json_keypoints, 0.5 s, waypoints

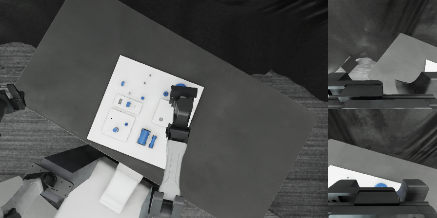R 587 -64 48, 77 31 -55, 37 -93 0, 42. L 274 451 221, 60 44 -67, 57 -82 -3, 74. Camera 442 -57 1194, 4 2 -100, 47 -88 0
{"right": {"points": [494.6, -101.1, 114.8, 576.0, -35.3, 48.4, 599.0, -92.9, 48.4]}, "left": {"points": [202.8, 399.2, 302.1, 301.1, 412.8, 219.9, 247.8, 490.1, 222.6]}}

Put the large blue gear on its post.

{"right": {"points": [495.4, -95.2, 98.8, 576.0, -30.6, 30.3, 598.7, -88.6, 30.5]}, "left": {"points": [203.2, 398.6, 302.9, 301.5, 412.0, 220.6, 248.2, 489.4, 223.3]}}
